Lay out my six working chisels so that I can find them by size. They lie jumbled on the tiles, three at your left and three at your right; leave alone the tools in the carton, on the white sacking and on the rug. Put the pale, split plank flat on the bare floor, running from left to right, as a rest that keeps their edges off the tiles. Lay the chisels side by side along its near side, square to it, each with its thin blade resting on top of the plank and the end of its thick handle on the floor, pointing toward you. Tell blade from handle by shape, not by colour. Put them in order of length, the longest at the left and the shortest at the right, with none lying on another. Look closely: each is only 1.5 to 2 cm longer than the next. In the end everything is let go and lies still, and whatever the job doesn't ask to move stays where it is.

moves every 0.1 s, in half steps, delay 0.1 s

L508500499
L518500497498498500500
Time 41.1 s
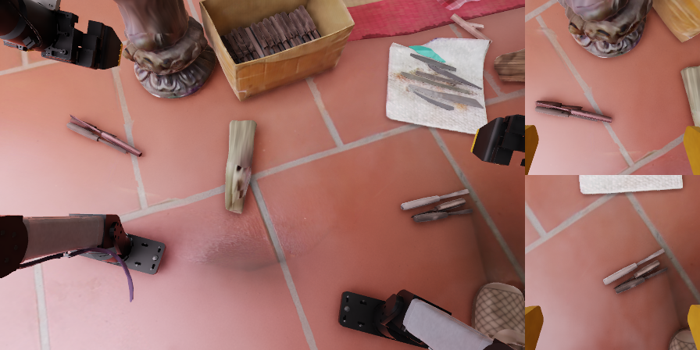C570 R598600299511589543597499477093 L431599340511588546597500476093

L553508488494496501500
L588516482490494502500
L617554474486488503500
L621592471482478503500
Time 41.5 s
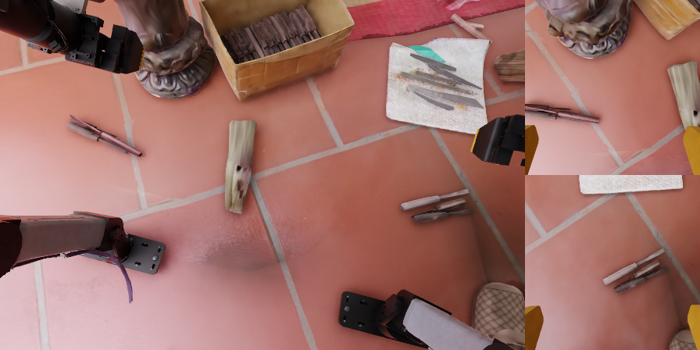C570 R598600299511589543597499477093 L442600338513589544596500472093

L621628473483472505500
L623632485491468504500
L629636494496466501500
L636636499498466498500
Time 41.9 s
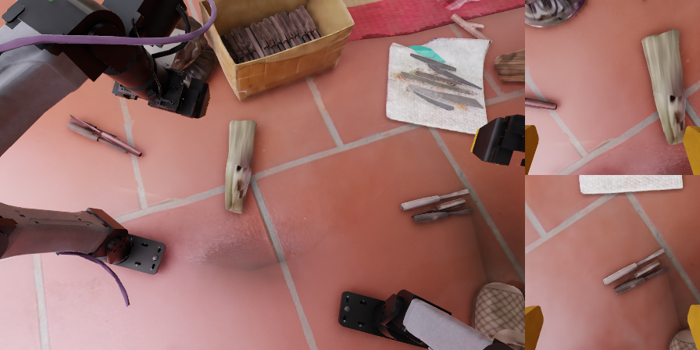C570 R598600299511589543597499477093 L464622329507595530596502474093

L630636500499468496500
L624636501501470494500
L589626506505476493500
L557618510507480493500
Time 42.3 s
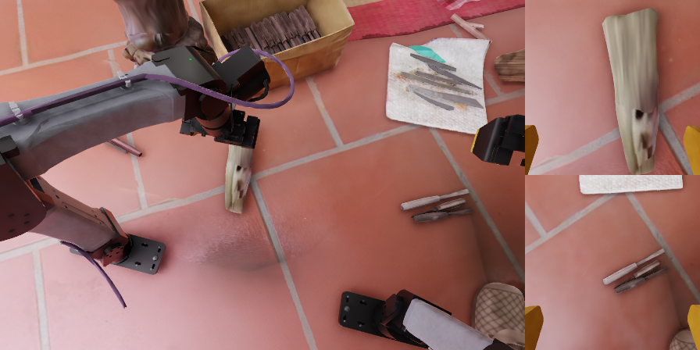C570 R598600299511589543597499477093 L485646325501597525598503482093

L527580513509486494500
L517548515509490494500
L515518516509494496500
L508508511508496499500
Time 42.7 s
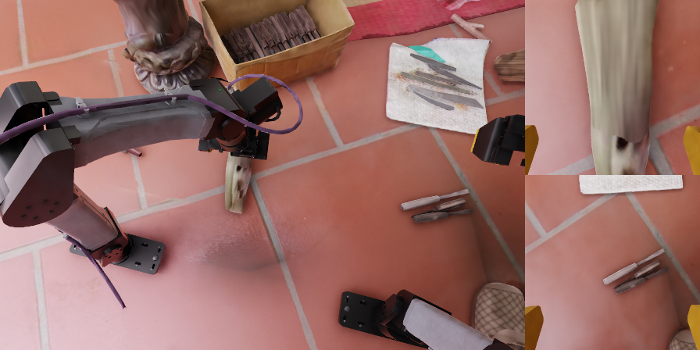C570 R598600299511589543597499477093 L489660326503597525599500488093

L501508504505498503500
L496508501503498506500
L494510499503498506500
L493510497501498506500
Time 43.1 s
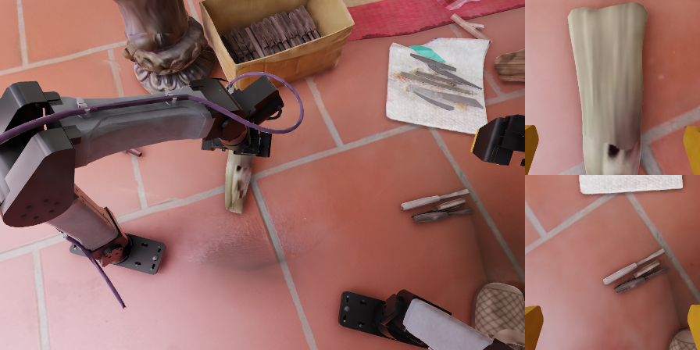C570 R598600299511589543597499477093 L491659327505596528599498489093

L493508497501500506500
L496506499
L496502499
L496502499
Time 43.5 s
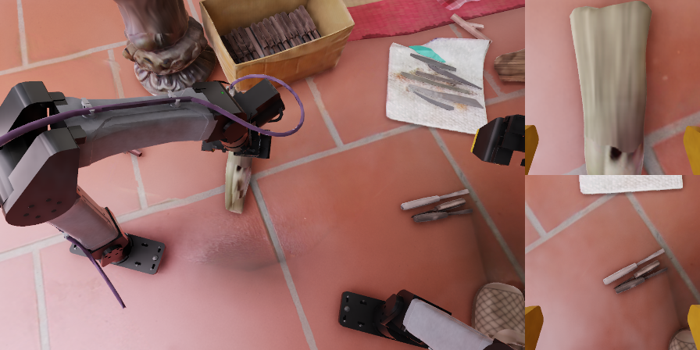C570 R598600299511589543597499477093 L490660327503596528599500489093

hold
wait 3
L499502496492500501500
L501504494486500503500
L504516487466502504500
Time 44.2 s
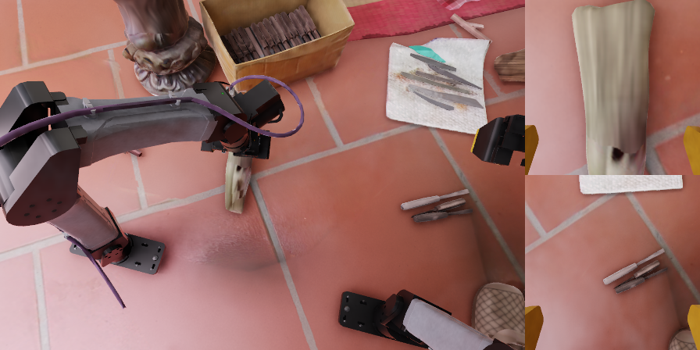C570 R598600299511589543597499477093 L490661327502596528599501489093

L509522482448502504500
L511526482447502502500
L504530477451502501500
L499532472465504498500
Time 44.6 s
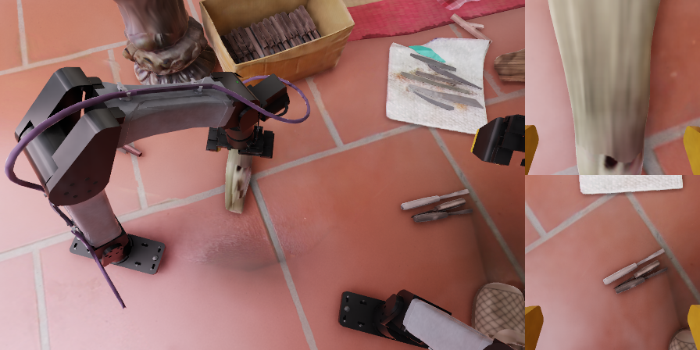C570 R598600299511589543597499477093 L491667327498599511599503490093

L502530477475504497500
L502524487485504495500
L501524492489502496500
L501526494491502496500
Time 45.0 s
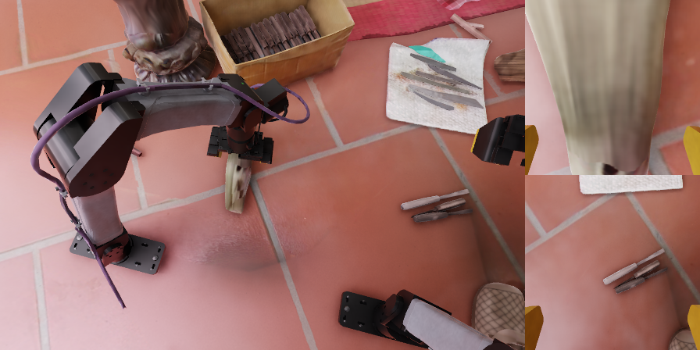C570 R598600299511589543597499477093 L491672324497600502599503488093

L502526498491500496500
L504520499493500493500
L504514499493500493500
L504508499493500493500
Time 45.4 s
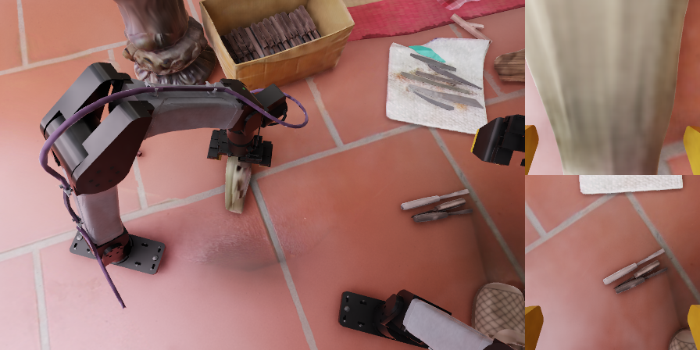C570 R598600299511589543597499477093 L491675323496600501599504488093

L502504500493500495500
L502504498493500495500
L502504498493500495500
L502504498493500495500
L500504498493500495500
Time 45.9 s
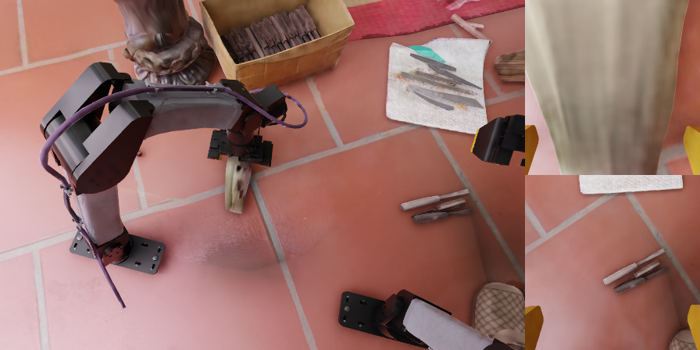C570 R598600299511589543597499477093 L491675324497600501599503488093

hold
hold
hold
hold
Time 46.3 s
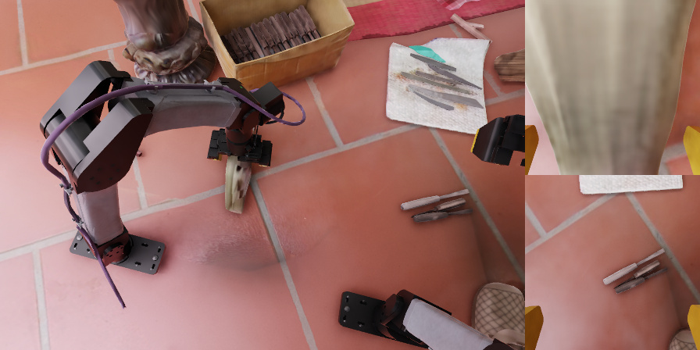C570 R598600299511589543597499477093 L491676324499600498599501488093

hold
hold
R500500500500500500460 L500500500500500502460
R500500500500500500460 L500500500500500502460
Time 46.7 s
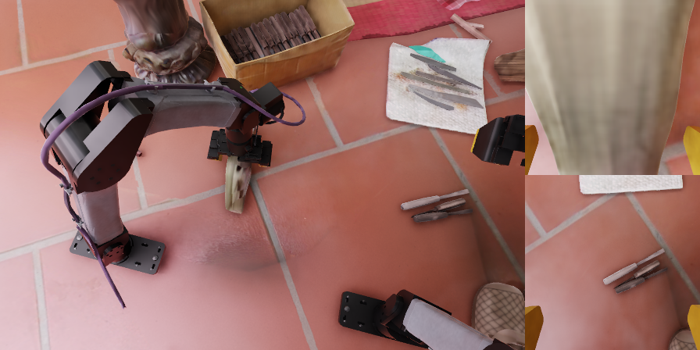C570 R598600299511589543597499477083 L491676323499600498599501488083

R500500500500500500469 L500498500500500502460
R500500500500500500488 L502498500500500500460
R500500500500500500494 L502498500500500500460
L502498500500500500460
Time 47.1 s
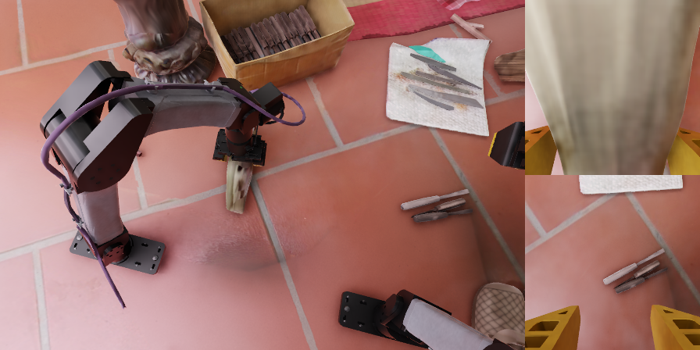C570 R598600299511589543597499477043 L491676323499600498599501488066

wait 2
R500512500498506500500 L500484500
R500524500496512501500 L500472500
R498574502487536505500 L504452491500522500490
R501614504481560508500 L507434482500542500490
R503648504477584510500 L514438467502584498490
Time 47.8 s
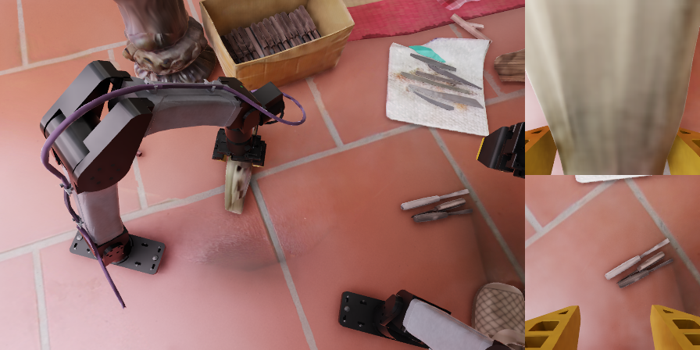C570 R597608298511593535595500470043 L490675323498600497599502485066

R511658506479600510500 L520446452503618495490
R517664513482610512500 L523456439503642495490
R518672519483614515500 L521464437503654493490
R514666520487610519500 L513474437501656496490
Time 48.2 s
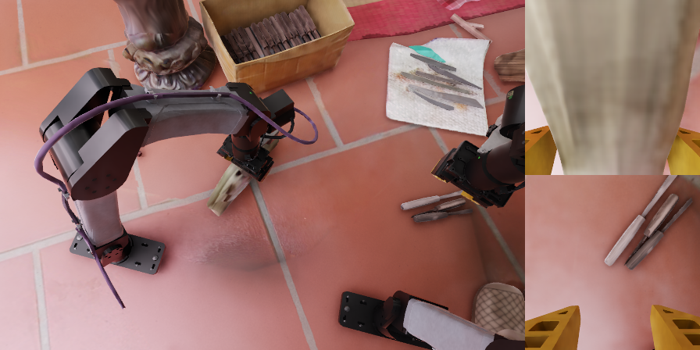C570 R595636297513599511574498433043 L494672317497600497577501436066

R510656519493604518500 L509480441501654496490
R507608517500580512500 L508478458503622493490
R503570518506558509500 L509474474504590491490
R505530513507536505500 L510470490506554489490
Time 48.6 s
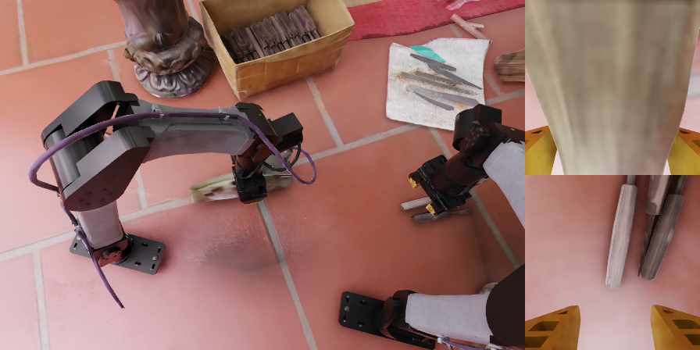C570 R596660298507600498538495408043 L495674308493600496519498402066

R503514506505522503500 L510468500506530489490
R499512496499512504500 L510470500506516489490
R498512490497508505500 L510470500506510489490
R498512488495506505500 L510470500506506489490
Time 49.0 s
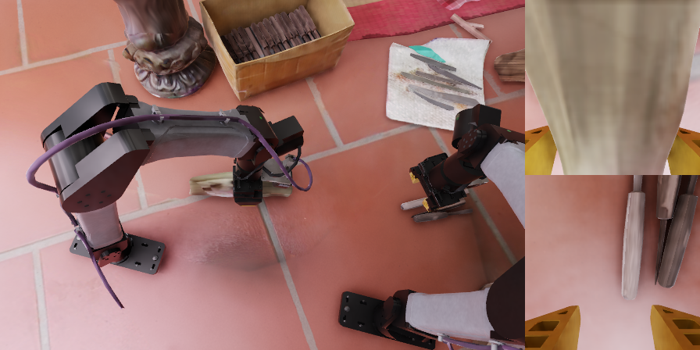C570 R597661301507600502529500404043 L495673308493600497504497400066

R497512486495506505500 L510470500506506491490
R498510488494504503500 L508472501506504491490
R498506490 L506482501505502493490
R499502494 L502494502
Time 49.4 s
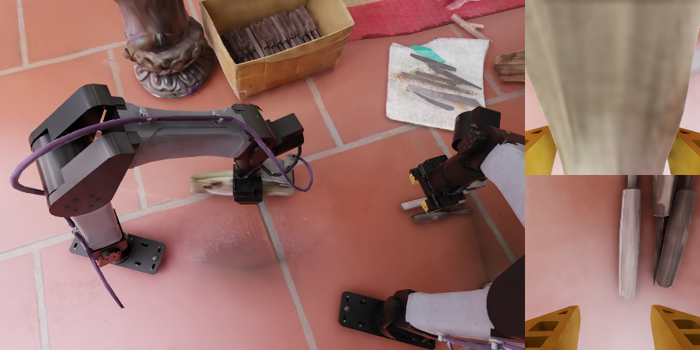C570 R597662300506600501526499404042 L496670308497600499501499400066

R499500494
R499500494 L498504502
R499500496
R499500496
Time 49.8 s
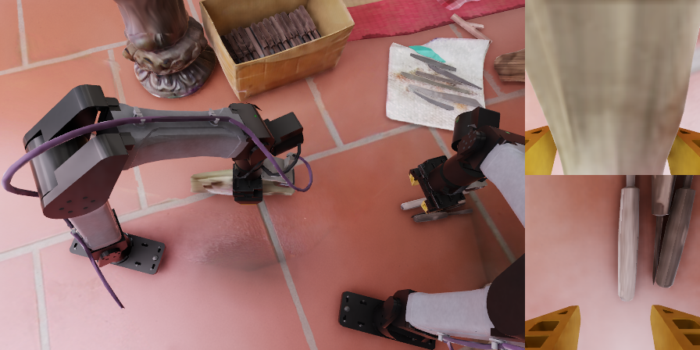C570 R597662300505600500526499403042 L496669308498600499501500400066

R499500496
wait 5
R499504496 L500502500
R500510498 L500504500
R502522498 L500506502
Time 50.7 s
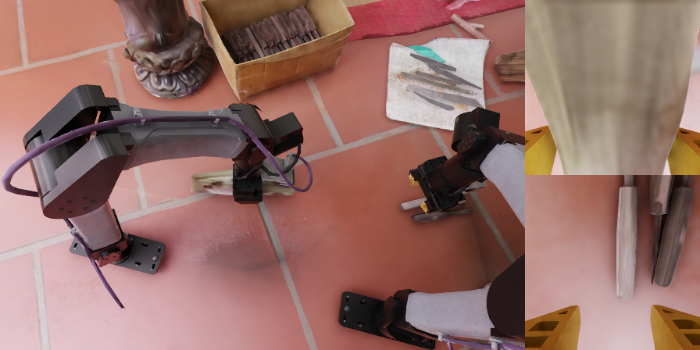C570 R597663299505600500526498403042 L496669308498600500501500400066

R504532499 L500508502500498502490
R505538507 L500514502
R507538515508500497500 L498520502
R508534523509500496500 L498524500
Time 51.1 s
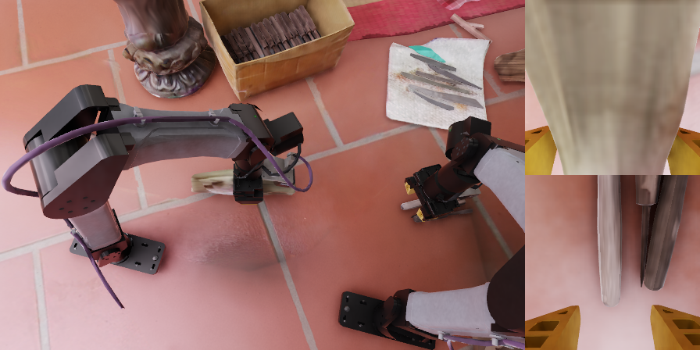C570 R596668296503600495526494404042 L497670308499600500501500400066

R511532524511498496500 L498528500
R511526526511498496500 L498530500
R509522525511498496500 L498532500
R509518525511498496500 L498532500
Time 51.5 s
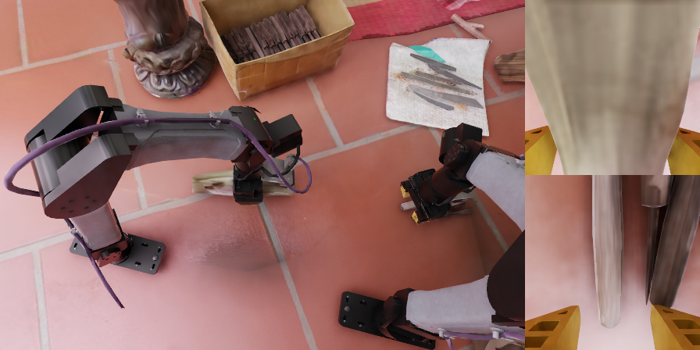C570 R596673296503600495525494403042 L497672308499600500501500400066

R508518523509498496500 L498530500
R508514523509498496500 L500524502
R506512521508498497500 L498522500
R506506519508498497500 L498518500
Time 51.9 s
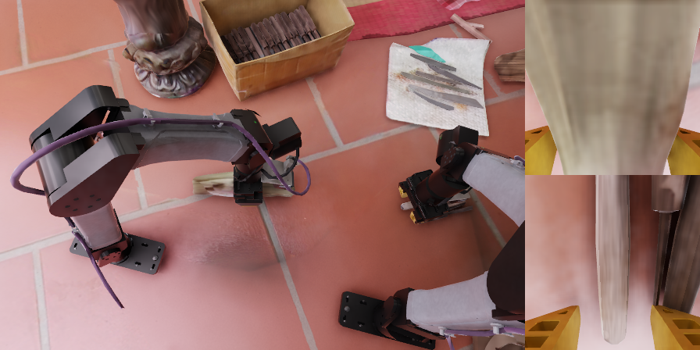C570 R596675297504600496525495403042 L497674308499600500501500400066

R506504519508498497500 L496518501
R506504519508498497500 L496516499
R506504519508498497500 L496516499497498505490
R506504519508498497500 L496514499
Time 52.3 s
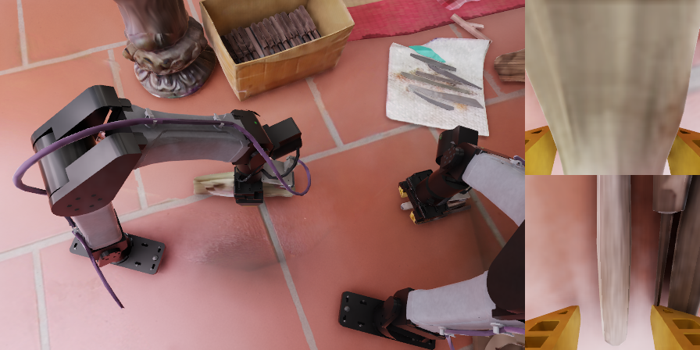C570 R596675297504600496525495403042 L497674308499600500501500400066

R505504515508498497500 L496508501
R504502511
R501498504
R500496502
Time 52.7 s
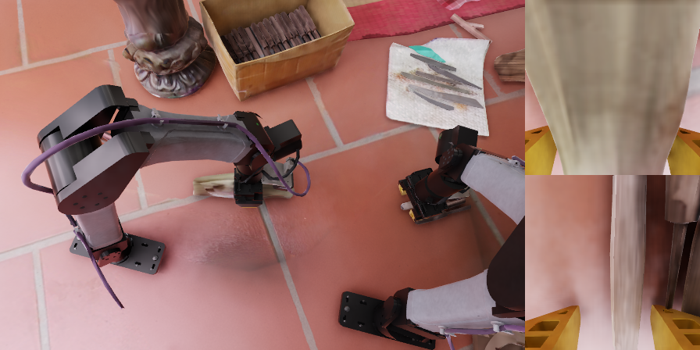C570 R597676299505600499525498403042 L496676308498600499501499400066

hold
hold
hold
hold
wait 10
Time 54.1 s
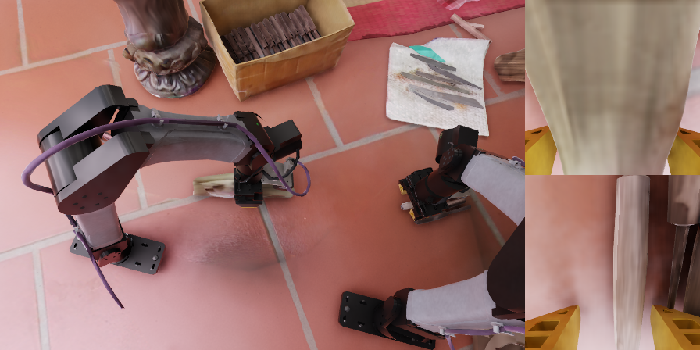C570 R597676299505600500526499403042 L496676308497600499501499400066

hold
hold
R502500498498500500460 L500500500500500500519
R500500498498500500460 L500500500500500500519
R500500500498500500482 L500500500500500500517
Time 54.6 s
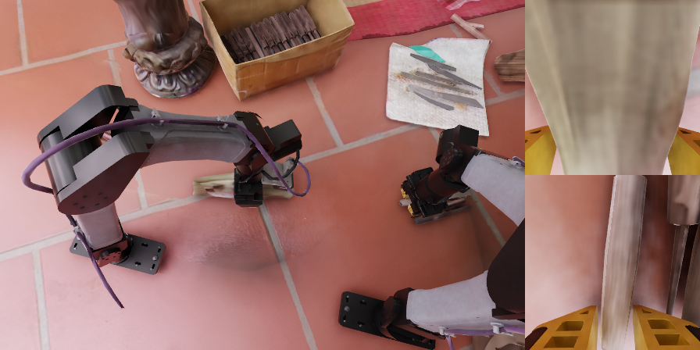C570 R597676299505600500526499403018 L496676308497600499501499400075

R500500500498500500484
R500500500498502500484
R500500500500502500484
R500488502 L500488500
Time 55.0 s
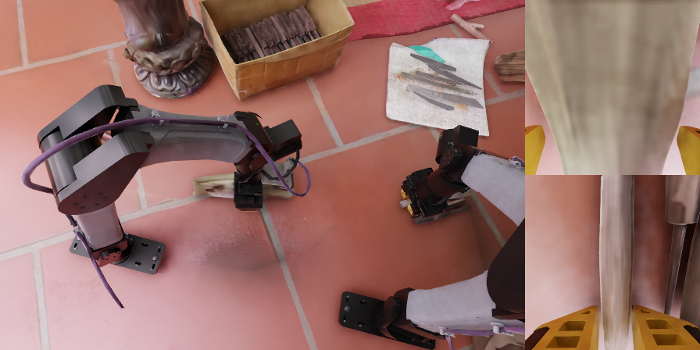C570 R597676299505600499526498403017 L496676308497600499501499400084

R502476502 L500476500
R501436504 L500436500
R503398508 L500396500
R485388509506494497490 L491374506502486498500
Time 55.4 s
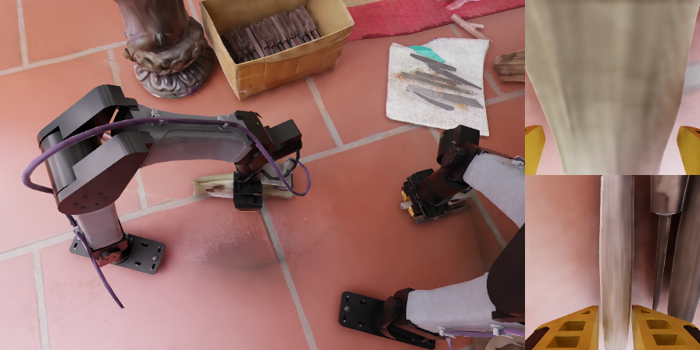C570 R597673298505600497526496403017 L496674308496600499501499400084

R463402497504488497490 L475370507503474495500
R409446470497472496490 L433408510502442498500
R366476458497460492490 L404444518500416498500
R340492450500454490490 L386470521498394498500
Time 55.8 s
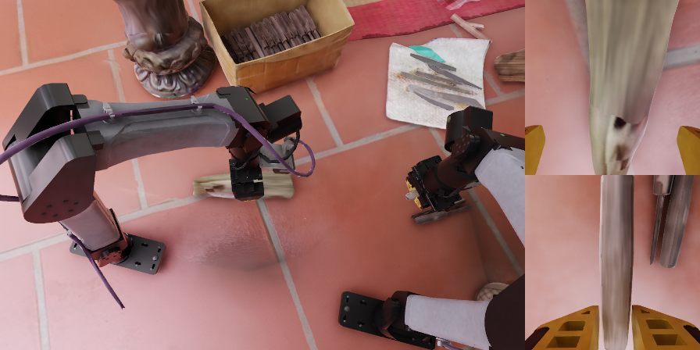C570 R589658298507600503537500407017 L493659310500600501518501402084

R337502445502454489490 L380482520498384498500
R346502449504458489490 L388482521501382496500
R349502455508462488490 L392482522505380495500
R350502459510464488490 L395482526507380495500
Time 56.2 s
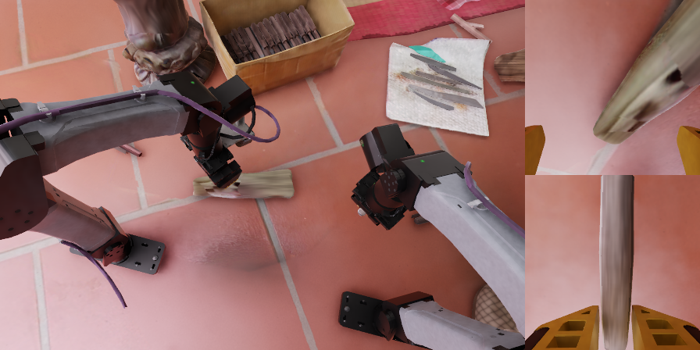C570 R559658290510599507567499426017 L474658314500600500569500428084

R350502459512466488490 L396484530509378496500
R351502465512466490490 L394486532510378498500
R345500474515466491490 L394488532512380500500
R337496479517464495490 L392488532513380502500
